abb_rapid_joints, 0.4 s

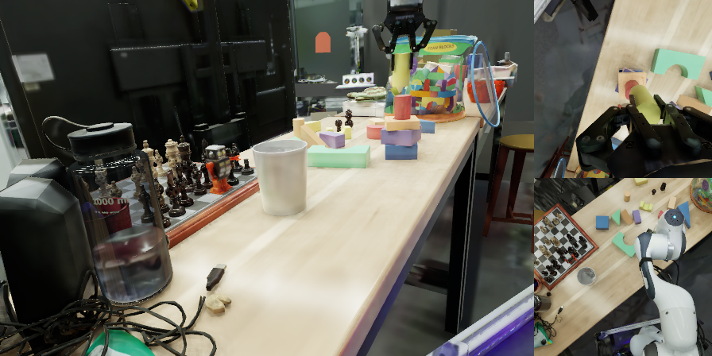R joints -13 -14 -2 -126 1 113 29, 471 -120 224, 1 3 -100, 71 71 3, 35. Camera -102 564 263, 84 -44 -32, -49 -86 -11
MoveAbsJ [-13.5,-14.0,-1.5,-125.6,1.4,113.2,29.1], vmax, fine, tool0;
g_MoveTo 35.0;

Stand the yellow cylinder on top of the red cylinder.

MoveAbsJ [-13.9,-11.4,-1.5,-124.1,-0.3,113.8,29.3], vmax, fine, tool0;
g_MoveTo 0.7;
